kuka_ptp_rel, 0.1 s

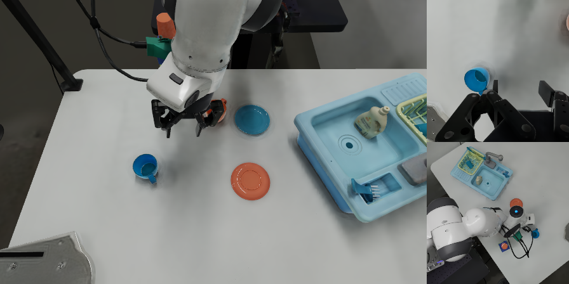R joints -9 39 -11 -122 -24 167 -2, 552 -206 105, 7 -24 -97, -15 96 -25, 64. Camera 813 -144 558, -46 1 -89, 3 100 0

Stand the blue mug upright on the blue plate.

PTP_REL {A1 -3.43, A2 1.09, A3 2.42, A4 2.85, A5 1.91, A6 -2.33, A7 -3.56}
GRIP(74.0)
